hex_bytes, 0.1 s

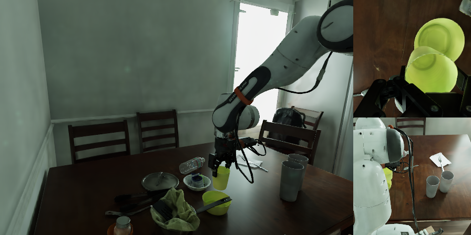R 203 422 821, -1 100 -2, -80 -2 -59, 76. Camera 563, 1 21 98, 100 -3 0

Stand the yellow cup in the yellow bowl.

80C84C81C800800800962
